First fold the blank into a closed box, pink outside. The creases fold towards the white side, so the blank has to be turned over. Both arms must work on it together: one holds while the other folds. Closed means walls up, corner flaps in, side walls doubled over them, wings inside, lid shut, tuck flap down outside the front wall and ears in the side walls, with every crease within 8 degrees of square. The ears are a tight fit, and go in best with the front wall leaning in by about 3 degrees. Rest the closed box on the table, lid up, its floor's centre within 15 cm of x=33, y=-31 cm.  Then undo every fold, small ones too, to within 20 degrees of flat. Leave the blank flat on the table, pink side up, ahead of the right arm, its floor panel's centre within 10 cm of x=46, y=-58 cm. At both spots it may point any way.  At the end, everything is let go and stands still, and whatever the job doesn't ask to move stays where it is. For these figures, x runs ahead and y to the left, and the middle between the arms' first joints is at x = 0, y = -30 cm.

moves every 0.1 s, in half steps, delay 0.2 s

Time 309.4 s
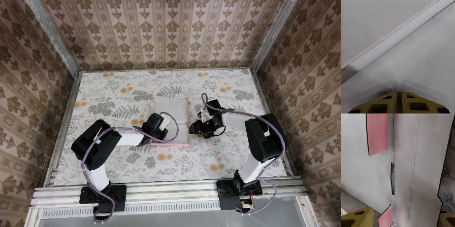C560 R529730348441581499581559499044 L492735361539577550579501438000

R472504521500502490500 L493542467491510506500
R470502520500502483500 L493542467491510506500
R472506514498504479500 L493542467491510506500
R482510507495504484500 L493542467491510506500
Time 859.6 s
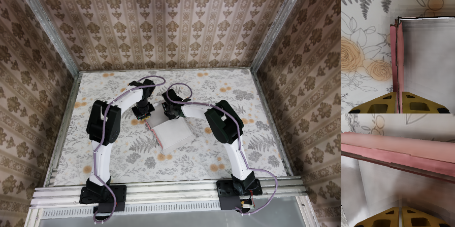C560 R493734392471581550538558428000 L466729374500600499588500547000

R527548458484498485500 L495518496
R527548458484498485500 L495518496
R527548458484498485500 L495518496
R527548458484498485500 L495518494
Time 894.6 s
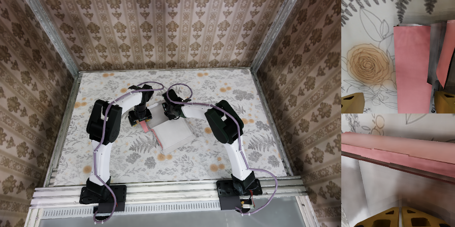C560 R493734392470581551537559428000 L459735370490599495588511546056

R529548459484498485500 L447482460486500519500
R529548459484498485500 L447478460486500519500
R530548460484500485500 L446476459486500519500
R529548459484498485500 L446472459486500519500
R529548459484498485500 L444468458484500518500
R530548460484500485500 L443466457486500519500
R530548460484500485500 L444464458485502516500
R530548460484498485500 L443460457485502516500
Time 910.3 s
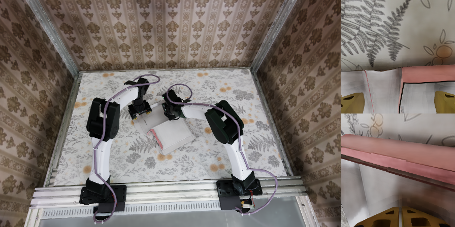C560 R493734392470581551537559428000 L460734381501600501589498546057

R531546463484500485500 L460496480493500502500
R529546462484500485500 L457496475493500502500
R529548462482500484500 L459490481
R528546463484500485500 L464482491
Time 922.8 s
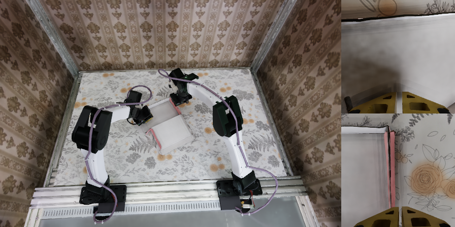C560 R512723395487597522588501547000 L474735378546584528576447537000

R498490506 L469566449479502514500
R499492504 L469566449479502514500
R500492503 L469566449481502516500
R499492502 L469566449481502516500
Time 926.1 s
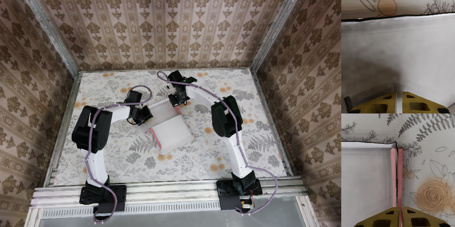C560 R509726397483595528587501549000 L474735378546584528576447537000

R504544485492502494500 L469566449479502514500
R504540485492502494500 L469566449481502516500
R504536488494502495500 L469566449481502516500
R505530494495502496500 L469566449479502514500
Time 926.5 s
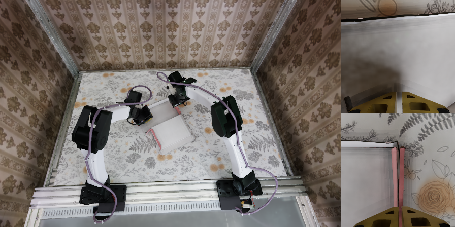C560 R509727396483595527587501549000 L474735378546584528576447537000

R505526496495502496500 L469566449479502514500
R507524498 L469566449481502516500
R507522498 L469566449481502516500
R507522498 L469566449479502514500
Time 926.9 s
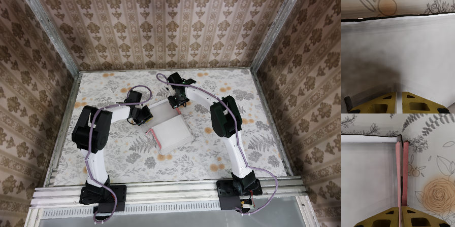C560 R509728395484595527588501548000 L474735378546584528576447537000

R508526499 L469566449479502514500
R512530501 L469566449481502516500
R518530506 L469566449481502516500
R524530508 L469566449479502514500
R526530509 L469566449479502514500
R530530510 L469566449479502514500
R535530514 L469566449481502516500
R538530516 L469566449481502516500
R539530515 L469566449479502514500
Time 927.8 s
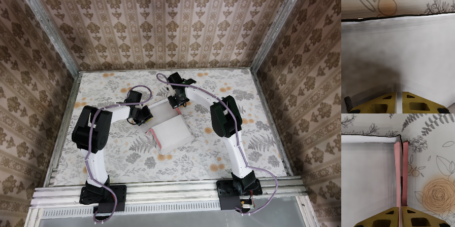C560 R509728395484595527588502548000 L474735378546584528576447537000

R544530518 L469566449479502514500
R547530521498500493500 L469566449479502514500
R547530521498500493500 L469566449479502514500
R547530521499502492500 L469566449479502514500
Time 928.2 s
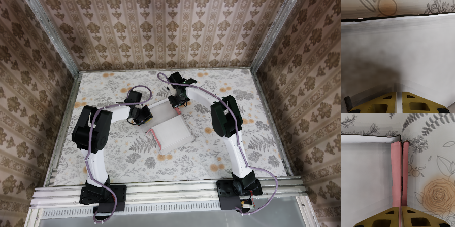C560 R509728396481595525587504549000 L474735378546584528576447537000

R546530519499502492500 L469566449479502514500
R542530517499502492500 L469566449481502516500
R536530512499500492500 L469566449481502516500
R520522503498496493500 L469566449479502514500
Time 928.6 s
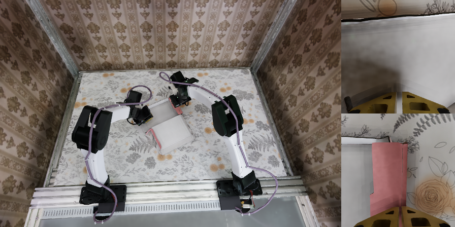C560 R513729398483595526588503547000 L474735378546584528576447537000

R505508494497494498500 L469566449479502514500
R498488496 L469566449481502516500
R495484496 L469566449479502514500
R495484496 L469566449479502514500
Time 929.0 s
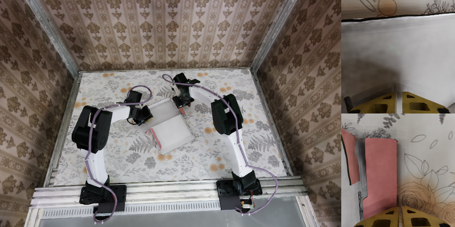C560 R516734399487596525588500547000 L474735378546584528576447537000

R496484495 L469566449481502516500
R495484496 L469566449479502514500
R497484498 L469566449479502514500
R496484499 L469566449479502514500
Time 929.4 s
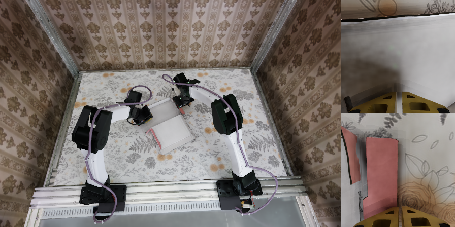C560 R516734399487596525588500547000 L474735378546584528576447537000

R496484499 L469566449481502516500
R496486499 L469566449479502514500
R496486499 L469566449479502514500
R496486499 L469566449481502516500
R496486499 L469566449481502516500
R496486502 L469566449479502514500
R495488504 L469566449479502514500
R497488508 L469566449479502514500
R497490508 L469566449479502514500
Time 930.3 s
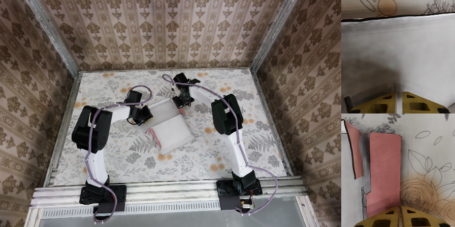C560 R516734398486596523588501548000 L474735378546584528576447537000

R498490509506502502500 L469566449479502514500
R498492509506502502500 L469566449479502514500
R498494509 L469566449481502516500
R500498507 L469566449481502516500
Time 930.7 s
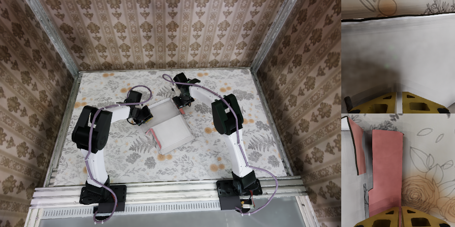C560 R516733398486596523588502548000 L474735378546584528576447537000

R501504506 L469566449479502514500
R501506506 L469566449479502514500
R502506504 L469566449479502514500
R503506500 L469566449479502514500
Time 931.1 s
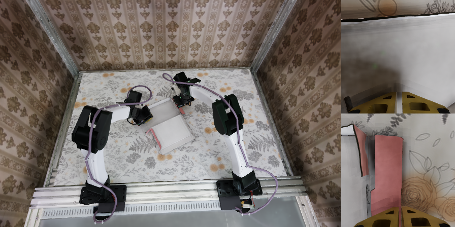C560 R516732398485596525588502548000 L474735378546584528576447537000

R504508498 L469566449479502514500
R502506497 L469566449481502516500
R501504498 L469566449479502514500
L469566449479502514500
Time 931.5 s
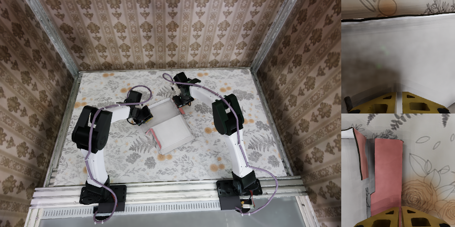C560 R516733399485596525588502548000 L474735378546584528576447537000

L469566449479502514500
L469566449479502514500
L469566449479502514500
L469566449479502514500
L469566449479502514500
L469566449479502514500
R499472502 L469566449479502514500
R498444503 L469566449479502514500
R490438500 L469566449479502514500
R485442496 L469566449481502516500
R484472485 L469566449479502514500
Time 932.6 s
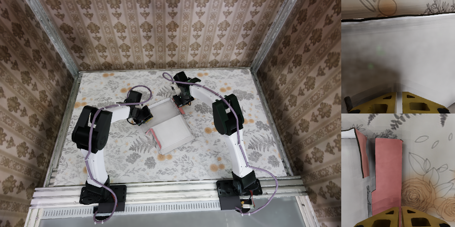C560 R515729400484595526588502547000 L474735378546584528576447537000

R483496480 L469566449479502514500
R490498487498500496540 L469566449481502516500
R498498493498500496540 L469566449479502514500
R504498498498500496540 L469566449479502514500
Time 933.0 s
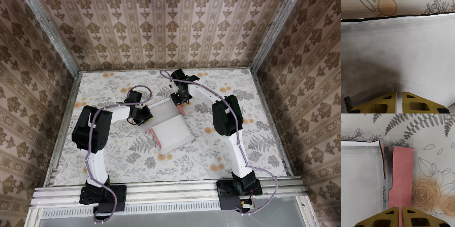C560 R511726398484595525588502548014 L474735378546584528576447537000

R507496498498502496517 L469566449479502514500
R507496498498502496509 L469566449479502514500
R507498498 L469566449479502514500
R504496498 L469566449479502514500
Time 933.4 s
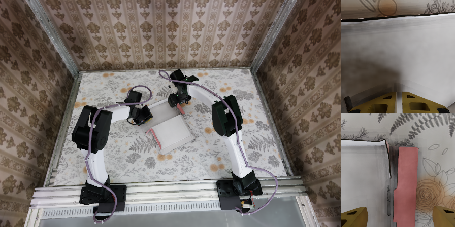C560 R511726397484595525588502548055 L474735378546584528576447537000

R502496501 L469566449479502514500
R500510503 L469566449479502514500
R500524503 L469566449479502514500
R502534501 L469566449479502514500
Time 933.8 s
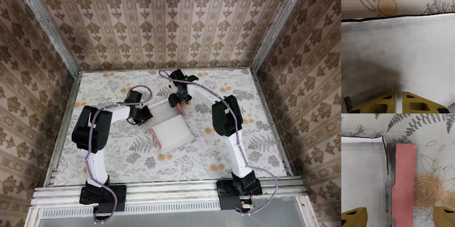C560 R512726397485596525588501548055 L474735378546584528576447537000

R502536501 L469566449479502514500
R502542501 L469566449479502514500
R502544501 L469566449479502514500
R502548501 L469566449479502514500
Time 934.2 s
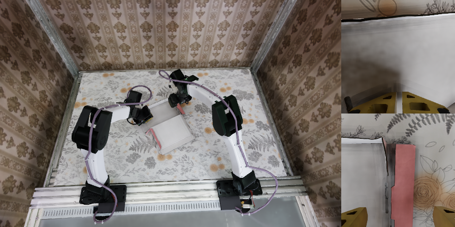C560 R512726397485596525588501548055 L474735378546584528576447537000

R502550501 L469566449479502514500
R503552502 L469566449479502514500
R503552502 L469566449479502514500
R504550501 L469566449479502514500
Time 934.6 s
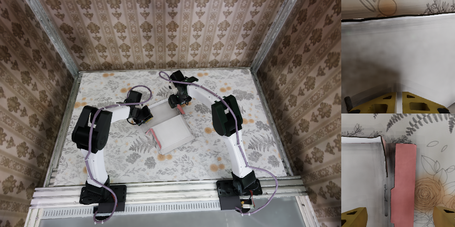C560 R512728397485595526588501548055 L474735378546584528576447537000

R504546501 L469566449479502514500
R504544501 L469566449479502514500
R504544501 L469566449479502514500
R504544498 L469566449479502514500
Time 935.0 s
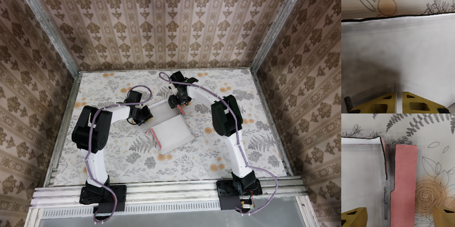C560 R512729398485595526588501548055 L474735378546584528576447537000

R504544498 L469566449479502514500
R504540498 L469566449479502514500
R504532498 L469566449479502514500
R503518500 L469566449479502514500
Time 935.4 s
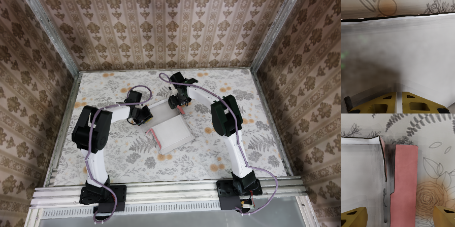C560 R512731398485595526588501548055 L474735378546584528576447537000

R500506500 L469566449479502514500
L469566449479502514500
L469566449479502514500
R509498504 L469566449479502514500
